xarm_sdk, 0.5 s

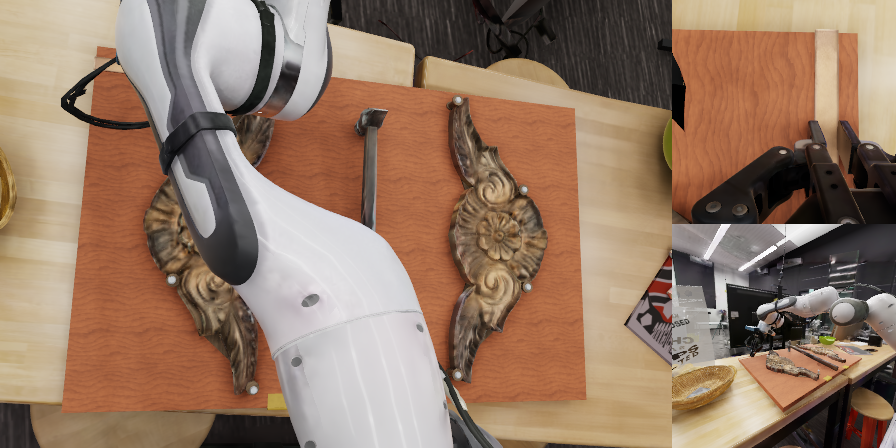R 750 249 49, 3 43 -90, 100 -8 0, 17. Camera 449 193 732, 12 -24 -96, -5 -97 24
arm.set_servo_cartesian([749.7, 249.0, 48.7, -180.0, -25.3, 85.7])
arm.set_gripper_position(163)

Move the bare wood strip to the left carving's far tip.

arm.set_servo_cartesian([745.3, 245.4, 49.9, -179.8, -25.0, 85.5])
arm.set_gripper_position(317)
